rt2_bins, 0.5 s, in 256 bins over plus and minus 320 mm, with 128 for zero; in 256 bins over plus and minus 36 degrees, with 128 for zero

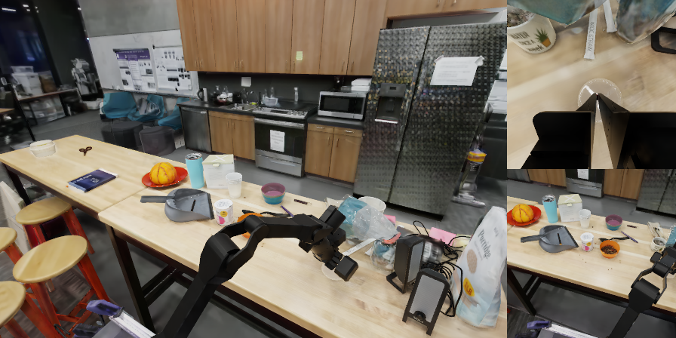R 507 -265 33, 49 -25 -84, -47 -88 0, 2. Camera -137 -335 660, 80 43 -42, 46 -89 -3

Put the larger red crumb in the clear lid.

0 131 124 126 128 128 128 255
